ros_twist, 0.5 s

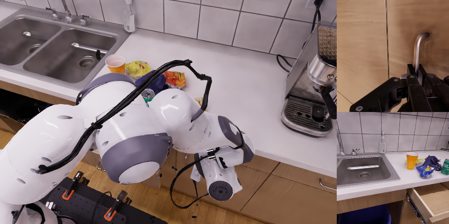R 534 -421 65, 74 3 -67, 67 3 74, 9. Camera 3 -385 942, 59 24 -77, 38 -92 0

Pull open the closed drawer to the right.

twist: {linear: {x: -0.054, y: -0.002, z: 0.000}, angular: {x: 0.00, y: 0.05, z: 0.00}}
gripper: {position: 0.000}
